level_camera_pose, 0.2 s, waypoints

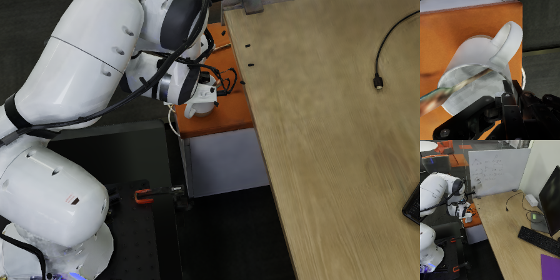R -64 1234 825, 0 97 23, -100 1 -6, 7. Camera 1121, 0 88 47, 100 0 0
R484809456500597523400501494007

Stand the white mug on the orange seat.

R485809458502597525400504491000
